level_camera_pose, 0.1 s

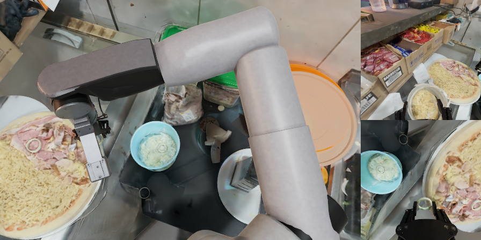R -235 630 214, -15 99 5, -94 -13 -32, 35. L -543 434 -166, -26 59 77, 95 -1 32, 70. Camera 885, 0 92 38, 100 0 0
R441657303485599505406487468035 L364608209474559577595499532070

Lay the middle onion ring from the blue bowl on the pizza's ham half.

R427655299484599504402485487032
